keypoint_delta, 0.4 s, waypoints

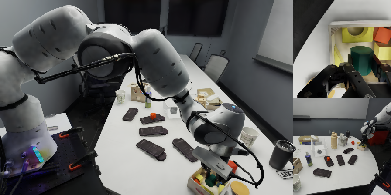R 292 585 449, 0 100 -1, -62 1 78, 35. Camera 653, 1 43 90, 100 -3 0

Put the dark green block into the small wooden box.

R507503505478500532523499476
